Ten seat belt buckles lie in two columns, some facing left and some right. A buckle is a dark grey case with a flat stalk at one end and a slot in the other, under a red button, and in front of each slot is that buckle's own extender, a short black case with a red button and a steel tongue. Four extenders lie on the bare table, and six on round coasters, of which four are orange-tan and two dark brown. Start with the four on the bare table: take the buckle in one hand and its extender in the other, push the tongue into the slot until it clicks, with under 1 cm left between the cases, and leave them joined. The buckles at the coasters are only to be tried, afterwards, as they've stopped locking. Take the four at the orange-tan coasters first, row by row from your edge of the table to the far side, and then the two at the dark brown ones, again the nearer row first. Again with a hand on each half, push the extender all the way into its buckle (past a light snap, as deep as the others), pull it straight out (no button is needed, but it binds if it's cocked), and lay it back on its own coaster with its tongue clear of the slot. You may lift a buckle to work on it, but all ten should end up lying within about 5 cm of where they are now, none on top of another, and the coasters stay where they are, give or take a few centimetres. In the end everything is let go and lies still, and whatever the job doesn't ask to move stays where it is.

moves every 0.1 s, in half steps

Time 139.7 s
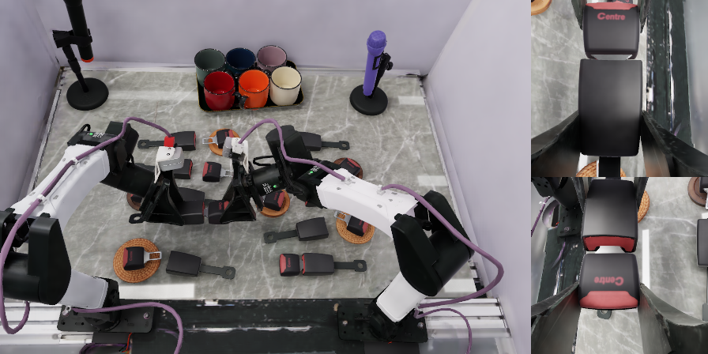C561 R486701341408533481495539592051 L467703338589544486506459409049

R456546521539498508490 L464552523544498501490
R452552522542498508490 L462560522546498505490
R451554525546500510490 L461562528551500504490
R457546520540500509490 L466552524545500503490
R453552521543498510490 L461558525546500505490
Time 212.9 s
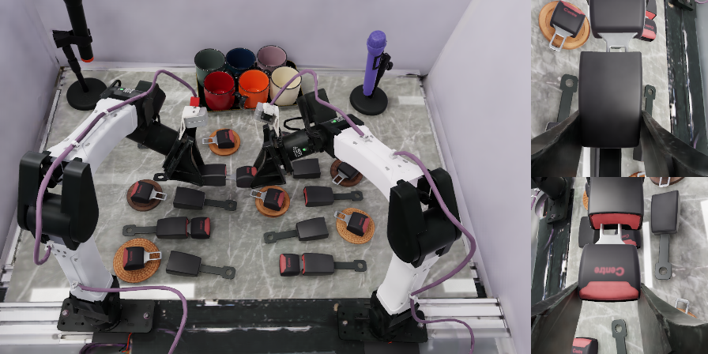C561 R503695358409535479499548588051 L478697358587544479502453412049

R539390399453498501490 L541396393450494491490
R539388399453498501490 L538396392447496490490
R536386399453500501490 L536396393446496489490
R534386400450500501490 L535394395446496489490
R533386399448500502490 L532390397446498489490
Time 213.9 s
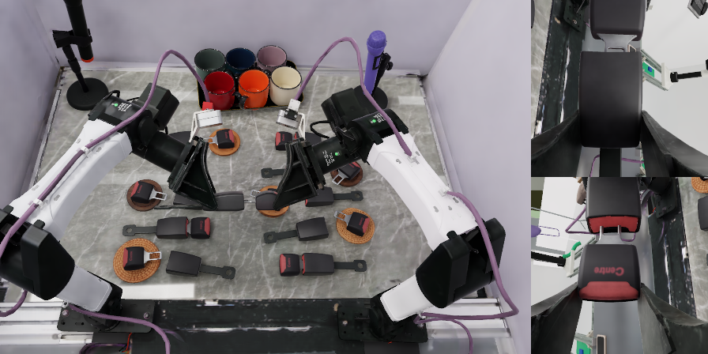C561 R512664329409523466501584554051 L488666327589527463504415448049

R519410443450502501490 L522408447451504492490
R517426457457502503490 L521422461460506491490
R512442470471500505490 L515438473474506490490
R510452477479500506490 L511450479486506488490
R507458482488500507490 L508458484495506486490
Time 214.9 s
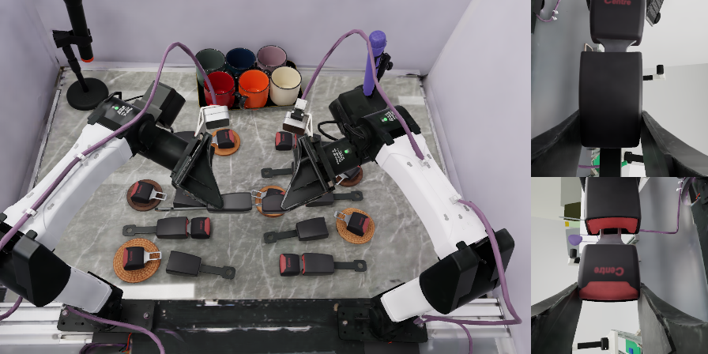C561 R514655323409516463503594533051 L490656322589516457502405468049

R502488493 L502488496504502495490
R500496497
hold
L501506504
R501504502 L501506504
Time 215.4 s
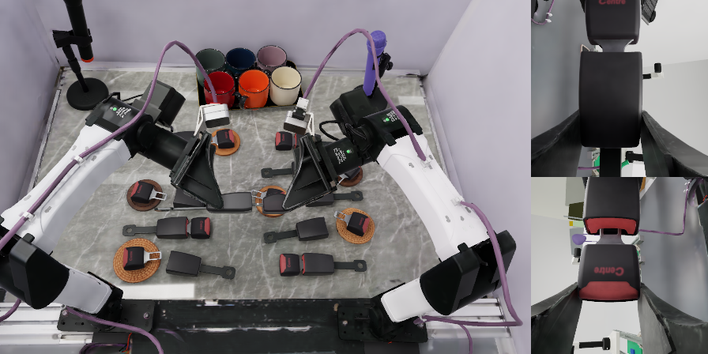C561 R514653322408514462500594533051 L491654321589514457499406467049

R500504503 L500506503
L500506503
R500504503 L500506503
R500504503 L500506503
R500504503 L500506503
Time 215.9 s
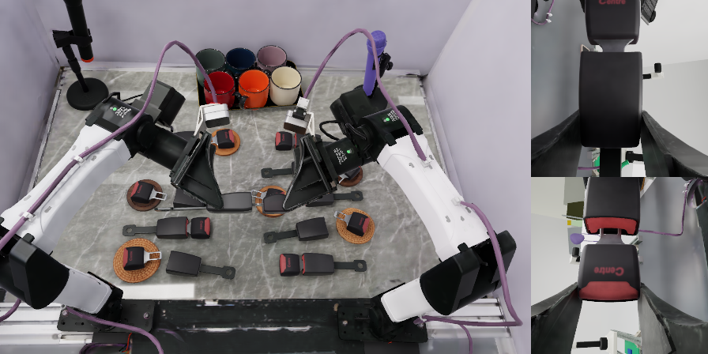C561 R515653322408513462500594535051 L491654321589514457499406467049

R498504501 L500506503
R497508510499502496490 L503510508
R495510514 L506512511502498503490
R497510515 L506512511
R494510515 L509514511504500502490
R491510515503500498490 L510514513504500502490
R489510511 L511514511504500502490
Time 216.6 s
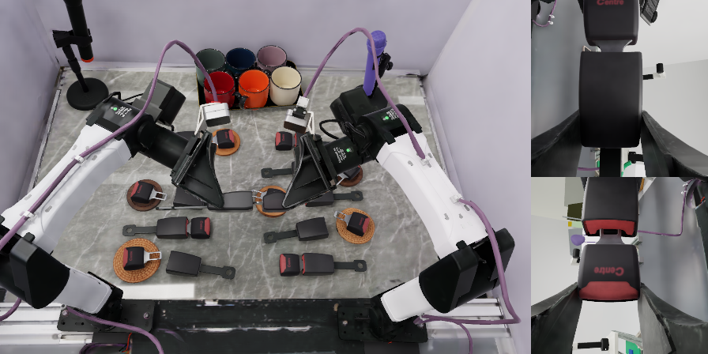C561 R514654323408514463500594534051 L491654322589514457499406465049

R487510513507498499490 L514514512507502499490
R486508511507498502490 L516514511507502499490
R483510511510496503490 L517516512510504500490
R481510512511496504490 L520516513512504499490
R479510512514494505490 L523516513513504497490
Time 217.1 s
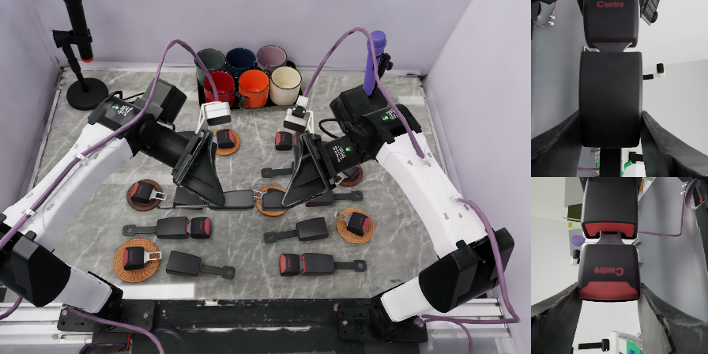C561 R514654324408514463501594533051 L491654322589515457499406466049

R479510512514494505490 L523516513513504497490
R480510510514494505490 L523516513513504497490
R480510510514494505490 L521516511513504497490
R479510512514494505490 L521516511513504497490
R480510510514494505490 L521516511513504497490
R480510510514494505490 L521516511513504497490
R479510512514494505490 L521516511513504497490
R479510512514494505490 L521516511513504497490
R480510510514494505490 L521516511513504497490
R480510510514494505490 L521516511513504497490
R480510510514494505490 L521516511513504497490
R479510512514494505490 L521516511513504497490
R479510512514494505490 L521516511513504497490
R476510506514492505490 L523518507513506497490
R474510500513490507490 L524518502512508499490
R474510500513490507490 L524518502512508499490
R473512501515490506490 L527520502513508497490
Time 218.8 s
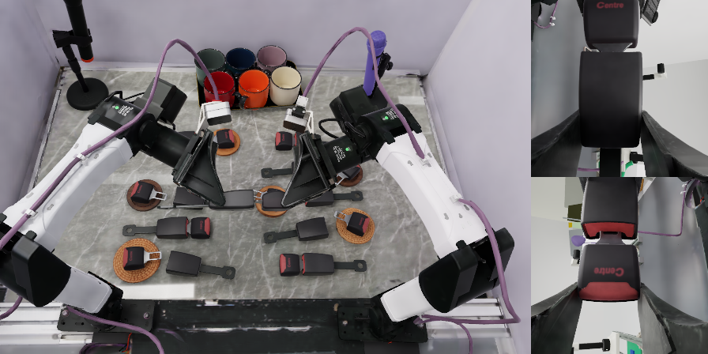C561 R514653324408514463501594533051 L491654322589514457498406465049

R471512502516488508490 L528520504515508496490
R472512504516488508490 L529520505515508496490
R471512505516488508490 L528520506515508496490
R472512506515490509490 L526520505513508497490
R473510508515490509490 L525520503512508499490
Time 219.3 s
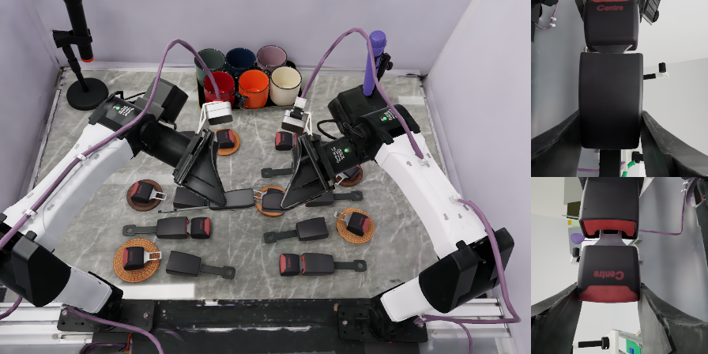C561 R514654323409514462501594534051 L492654322589514457497407464049

R475510510515492509490 L526520505510508497490
R475510510515492509490 L526520505510508497490
R475510510513492507490 L526520505510508497490
R475510510515492509490 L526520505512508499490
R475510510515492509490 L524520504512508499490
R475510510515492509490 L524520504512508499490
R475510510515492509490 L525518503512508499490
R475510510515492509490 L525520503513508497490
R475510510515492509490 L525520503513508497490
R488512497508494501490 L509518495503504500490
R501516484501496494490 L494516489494500505490
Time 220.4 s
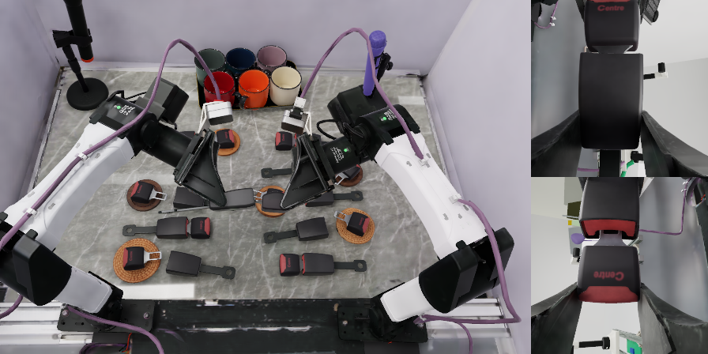C561 R514654323409515462501594533051 L492654322589515456498407465049

R497530477502492493490 L491530482496502508490
R494544472504486492490 L490546475499506508490
R491558472507484492490 L490560470503508508490
R489566473505482491490 L488570469505510509490
R489572476503482490490 L489576473507510509490
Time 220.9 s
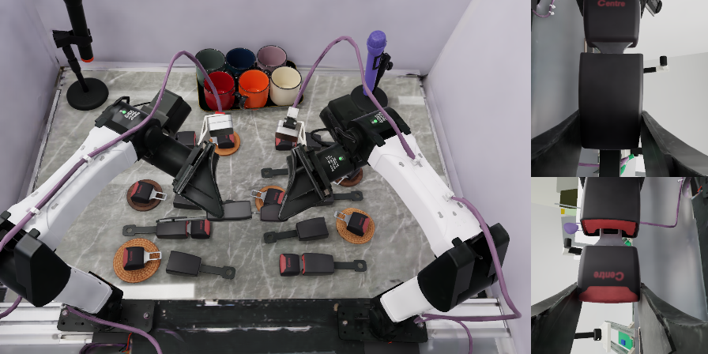C561 R513659320412518457500593537051 L491659319587516453499406465049

R487568480503482490490 L487572477509510511490
R491556485504486492490 L491558482506508508490
R493548488502488493490 L493552485503506508490
R493546491502490493490 L496548488498506507490
R491538492498492494490 L499540493496506505490
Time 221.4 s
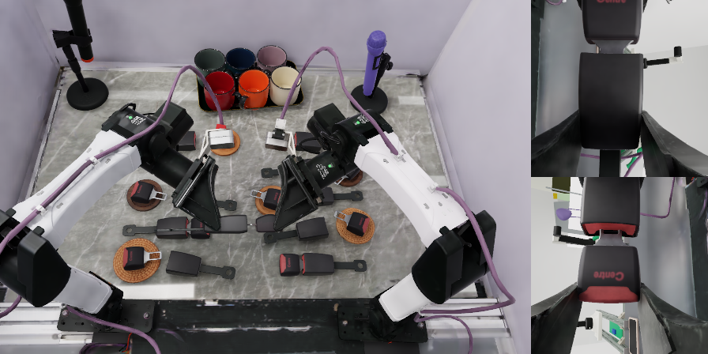C561 R512665318415521452500592540051 L489666316584522451501408460049

R491532495498494497490 L502534496497504502490
R488522497500494500490 L506524498497504500490
R486516498501494504490 L510518500499504496490
R482512499502494509490 L514514502501506492490
R478508502504492512490 L518510504502506486490
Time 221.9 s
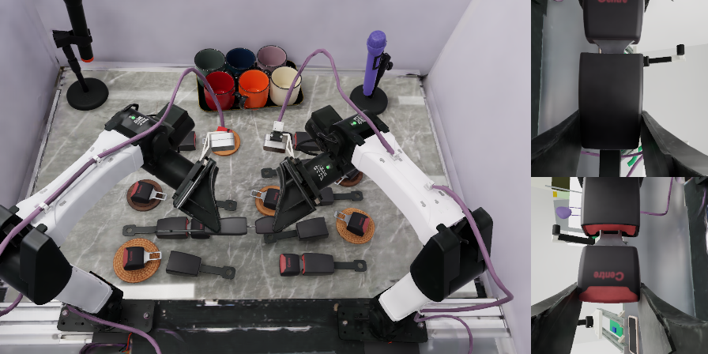C561 R511667318416521451500592540051 L489668316584523450501408460049

R474506502505492516490 L519506505502506483490
R471502505507492519490 L522504506505508481490
R468498504507490522490 L525500506506508478490
R466496506508490524490 L526498508506508475490
R466496506508490524490 L526498508504508476490
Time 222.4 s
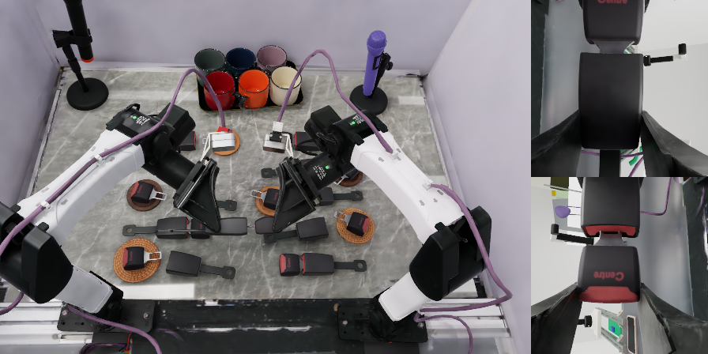C561 R511667319416522451500592540051 L489668317584523450501408460049

R468494504508490524490 L526496505504508476490
R468494504508490524490 L526496505504508476490
R468494504508490524490 L526496505504508476490
R468492504508492524490 L526496505504508476490
R467492503507492525490 L525494506503508475490
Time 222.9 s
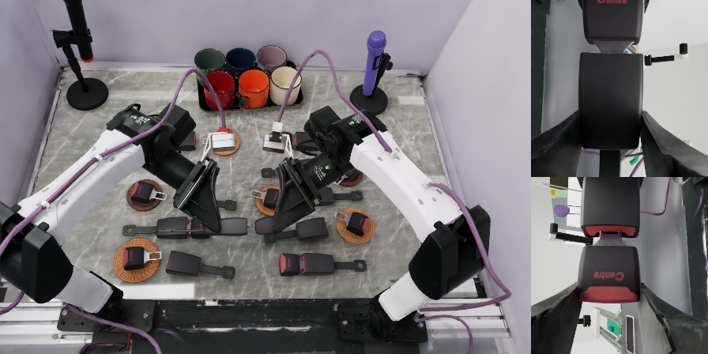C561 R511668319416522451500592540051 L489668317583524450502409459049

R468492504507492525490 L525494506503508475490
R468492504508492524490 L526494505503508475490
R468492504510490525490 L526494505503508475490
R467490503510490525490 L526492505503508475490
R468490504508492524490 L526492505503508475490
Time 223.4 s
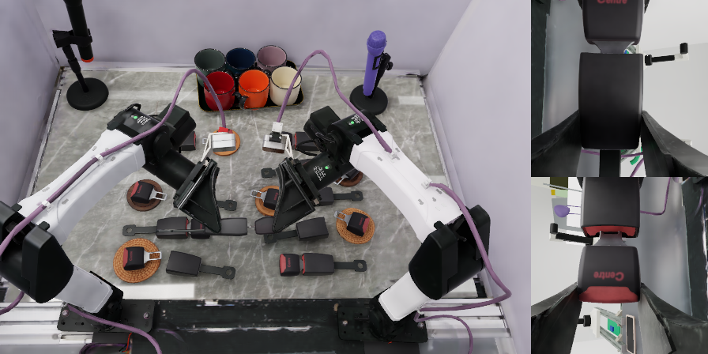C561 R511668319416522451500592540051 L489669317583524450501409459049

R468490504507492525490 L526492505503508475490
R467490503507492525490 L526492505503508475490
R465488504509490528490 L528490506504508472490
R461486505512490531490 L532488508506508468490
R459484506511488534490 L535486509507510467490
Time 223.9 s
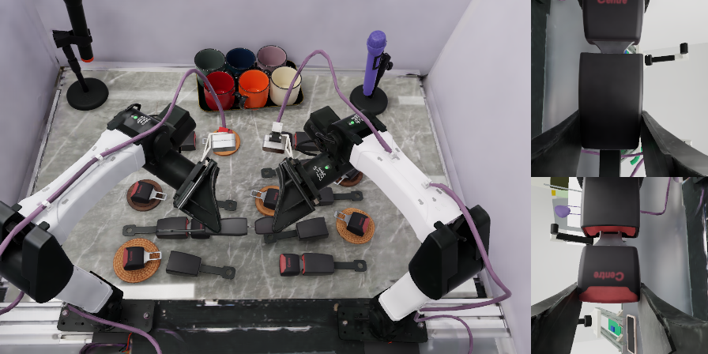C561 R511668319416522451500592540051 L489669317583524450501409459049

R458482507513488536490 L535486509507510464490
R459482506513488536490 L535486509507510464490
R464480505510490533490 L531486507504508469490
R463480508511490534490 L528486506504508469490
R463480508511490534490 L528486506504510469490
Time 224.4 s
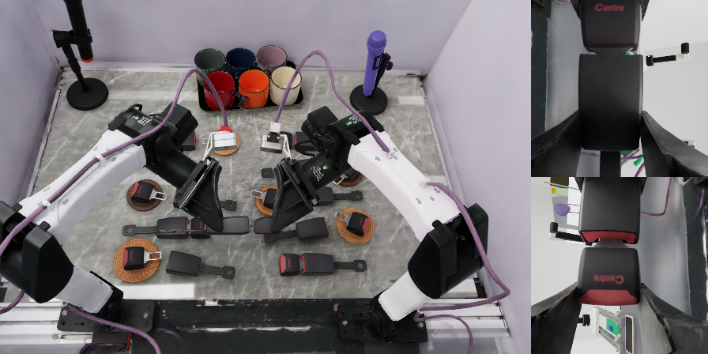C561 R510668319416521450499591541051 L490669317584523450500409458049

R463480508511490534490 L528486506504510469490
R463480508510490533490 L529486505504510469490
R463478508511490534490 L528484504504508469490
R463478508511490534490 L528484504504508469490
R463478508511490534490 L528484504504508469490
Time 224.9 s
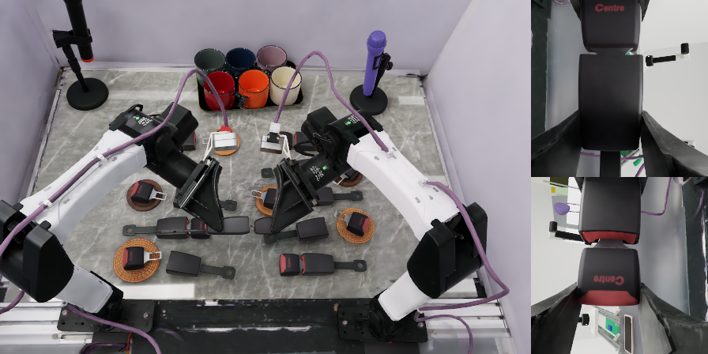C561 R510668319416521450498591541051 L490669317584523450500409458049

R463478508510492533490 L526484505506510468490
R463478508510492533490 L526484505506510468490
R463478508510492533490 L526484505506510468490
R463478508511490534490 L526484505504510469490
R500500500500500500490 L500500500500500500490
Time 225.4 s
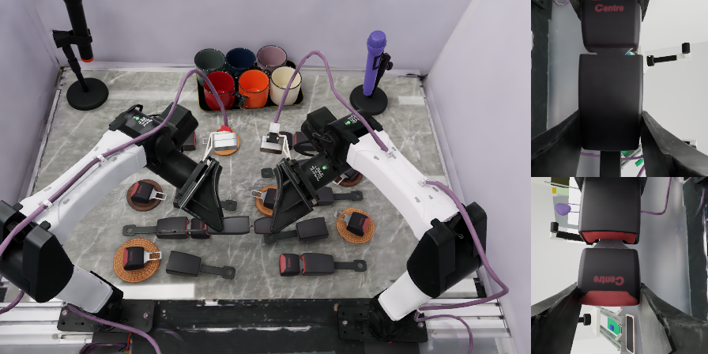C561 R510668319416521449499592540051 L491669317584523450499410457049

hold
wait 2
R492504509504500502490 L496504508504500499490
R488510517508500501490 L493510518509500498490
R481528537521498501490 L485530537520498500490
R474544558531498501490 L480548553529498498490
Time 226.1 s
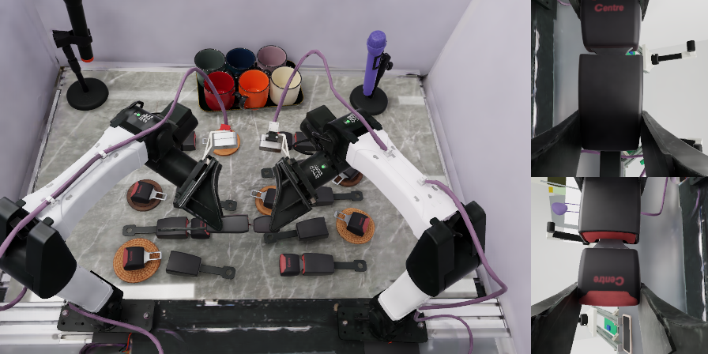C561 R510670321417523450500590543051 L490670319584525451499412453049

R469560574540496502490 L475564570537496499490
R466568580545496503490 L473570574543498500490
R473554564539496505490 L480556559536500497490
R471550563541496504490 L477552558536500497490
R466550567542496505490 L473552564538502496490
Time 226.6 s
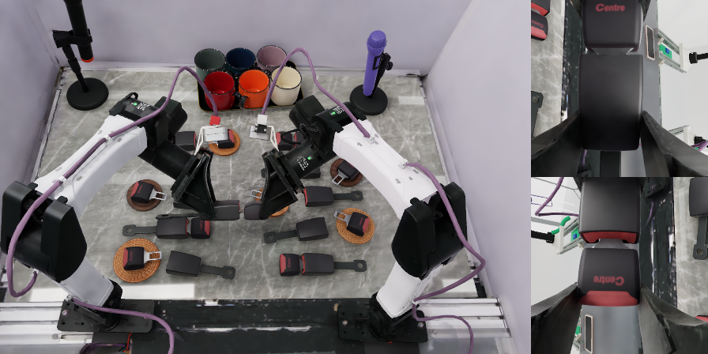C561 R505679332417533454499581559051 L486681331585534459500422437049

R466546561538498503490 L474548558534500499490
R462550565539498505490 L469552562534502499490
R459550567539498505490 L465552563534502499490
R459544562535498503490 L467548558530502500490
R455546565537498502490 L462550562533504500490
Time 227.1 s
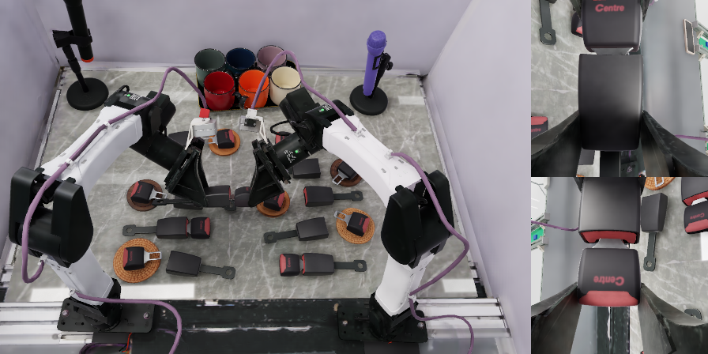C561 R500688344417540461499569573051 L480690342585541466500435424049

R451546568540500502490 L459550565534504499490
R454540561537500502490 L462544559532506498490
R449542565537500502490 L458546563530506500490
R447542566536502500490 L456546567533506500490
R448536560531502501490 L458540560530506500490
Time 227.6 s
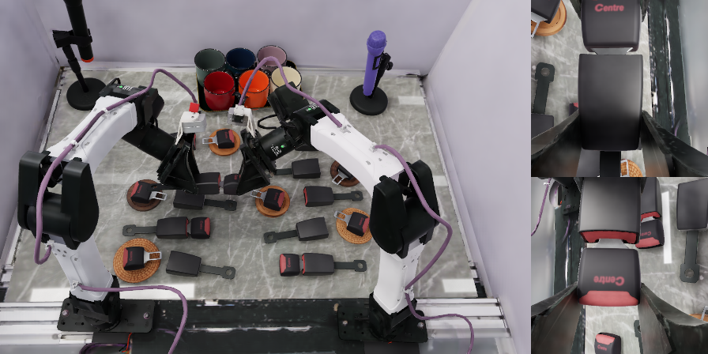C561 R494696355417547470500553585051 L474698354584546472499450413049

R446540562534502502490 L457544559530506500490
R448542563534502502490 L458548563533506500490
R451538558531502501490 L461544558532506498490
R452544562536502500490 L462550562533504497490
R452548565538500501490 L462554565536504497490
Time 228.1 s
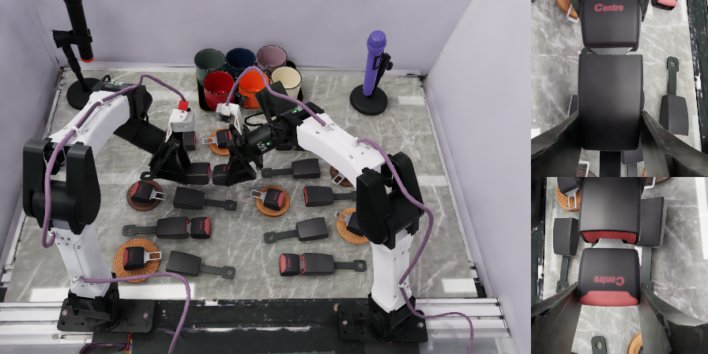C561 R487704366416551479501540592051 L467706365584550479497465406049

R455542560537500502490 L467548558532502498490
R453546564538500501490 L465552563534502499490
R453548567541500501490 L463554564536502500490
R455542560538498501490 L467550558532502498490
R452548562538498501490 L464556561532502498490
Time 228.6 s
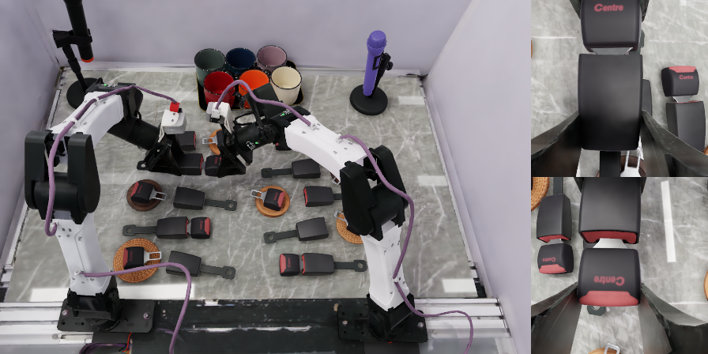C561 R482713377416554489502523597051 L462715376584553488497483402049

R452552565540500499490 L463558564534502499490
R456542554536500500490 L468548553530502500490
R460546546531498501490 L473552544527502499490
R465548537528498501490 L478554534522502498490
R471538525521498501490 L485546519514502499490
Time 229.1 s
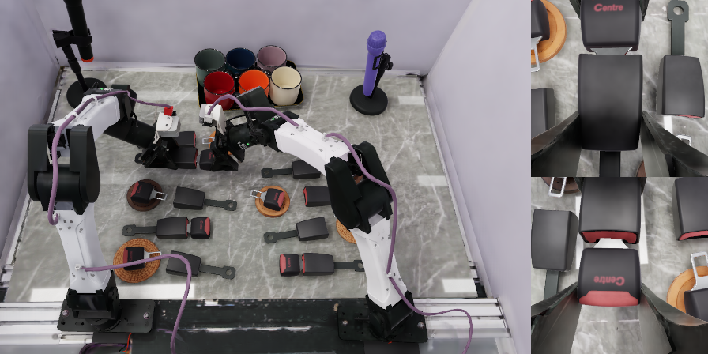C561 R477722386416555497502508600051 L457724386584554495496497400049

R477544513516498501490 L489552509509502498490
R480544503510498500490 L492552496
R480546497510498500490 L494552492
R482546493507496499490 L495554486
R484542492507496499490 L496550485
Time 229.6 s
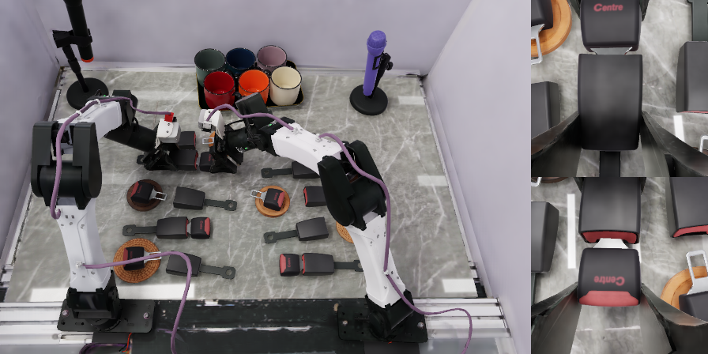C561 R477728388417556499503506600051 L457730388584554497496501400049

R484536492506496501490 L496542485
R483530491507498502490 L496536485
R483530491507496502490 L495536484
R483530491507496502490 L495536484
R483528491506496501490 L495534484
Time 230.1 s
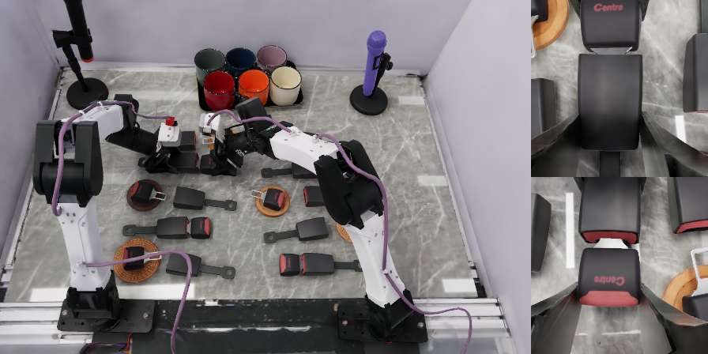C561 R477732388417556500503505600051 L457734388584554497496502400049

R484524489506496501490 L497530482
R483520488506496501490 L497526482
R483516488506496501490 L497522480
R483516488504496502490 L497522480
R485516487504496502490 L497522480
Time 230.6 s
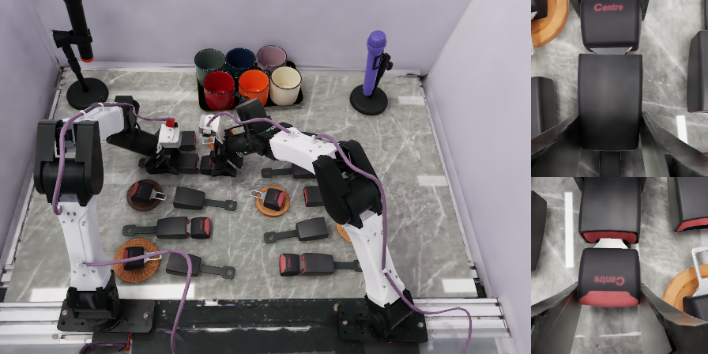C561 R476733388417556500503504600051 L457735389584554498496502400049

R485514487504496502490 L497520480
R485512487 L497518480493500498490
R486508488 L498514481
R489502496 L500508487
R494496499 L502502493
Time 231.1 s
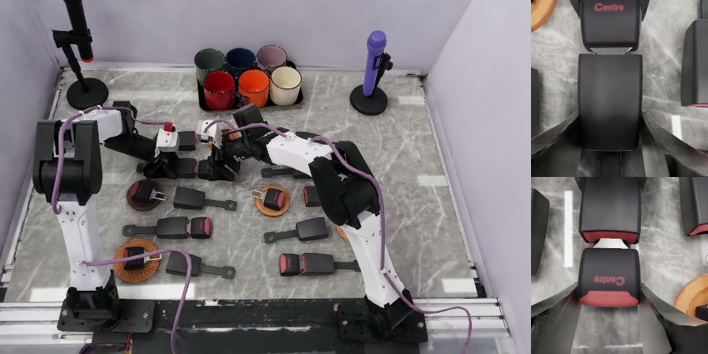C561 R475736387417556499502504600051 L455738386584554497497500400049

R497494502502500503519 L505498496500502497526
R497494502501500502519 L505498496500502497526
R498494501501500502518 L506498498500500497525
R511500507 L501502494
R525504519499508496500 L499504493495500504500
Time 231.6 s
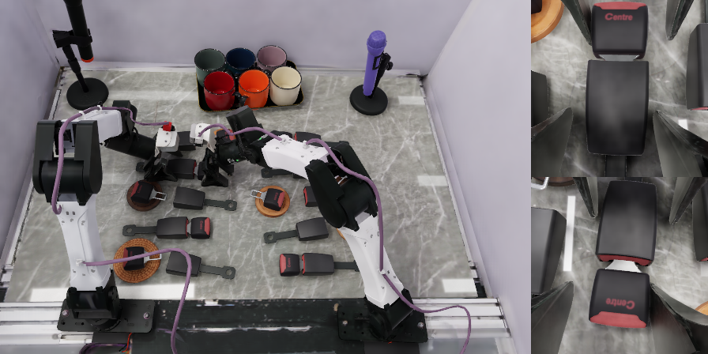C561 R471734384415553496497502600069 L456737388585552498496503400073

R525504519498508494500 L498504491494500505500
R523504517498508494500 L498504491494500505500
R520504513498506494500 L497504492495500504500
R512502506499504496500 L495504494495498504500
L494504495495498504500
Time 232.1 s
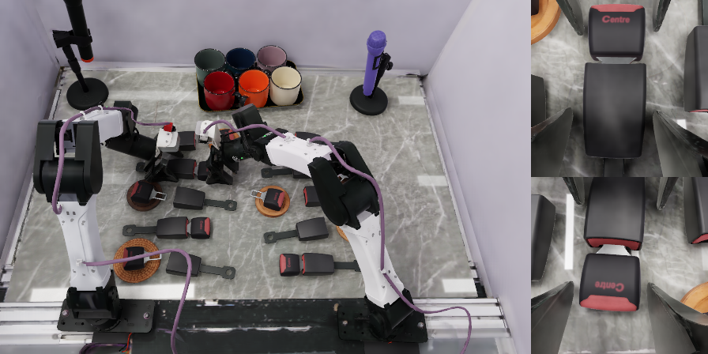C561 R474735386416554498500503600069 L456737387585552498496503400073

L495504496
L495504496
R497496500 L494502499
R496494501 L496502498
R494494499
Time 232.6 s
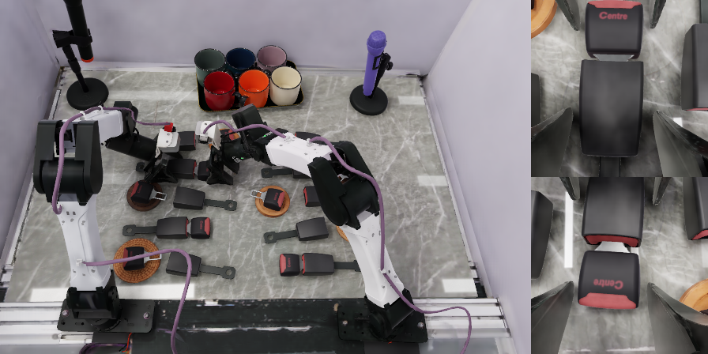C561 R474736386417555499501503600069 L456738386585553497496501400073

R496494501
R497494500
R498494501 L500498503
R498494501 L500498503
R498494501 L500498503
R498494501 L500498503
R498494501
R498494501
R498460501 L500466503
R500426500 L500432503
R500394500 L500402503
R498370501 L499374508
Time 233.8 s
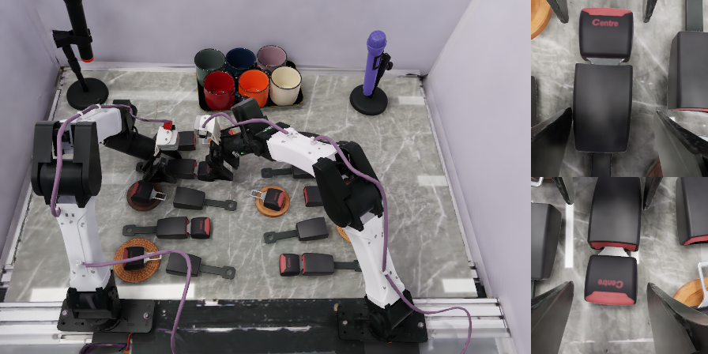C561 R474727386416555499501502600069 L456733385584553496496498400073

R497388487501502504500 L496382501507498502500
R501424469496504505500 L492406483502496506500
R501468439492504506500 L482440451497496510500
R497498414491506507500 L473464430494494512500
R489510420492506509500 L474482427493494511500
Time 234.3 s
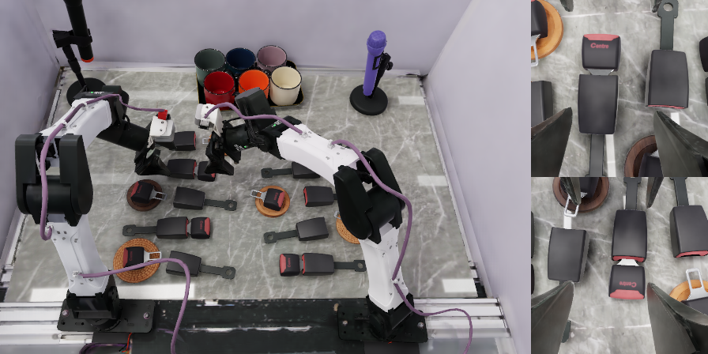C561 R475713379414551501502501600069 L455718379583556498497501400073

R480502422497506512500 L467488424493492511495
R477488432502508516500 L462490428496492511495
R481488429502510516500 L460494422496492511500
R477486424501510517500 L462494418496494511500
R474488424502510519500 L461494417499494511500
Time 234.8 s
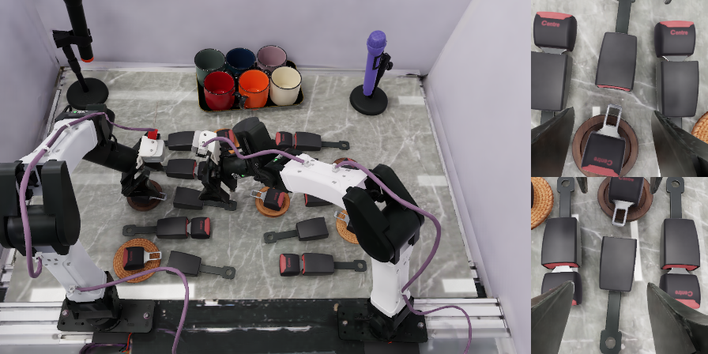C561 R472713362411546502503501600069 L449717364579561500503497400070

R477494424501512517500 L462498418499496511500
R480498425501512517500 L462502415499496511500
R478498426501512517500 L462504415499498511500
R479498427502512519500 L462508415497498510500
R479500427502514519500 L463512413497498510500
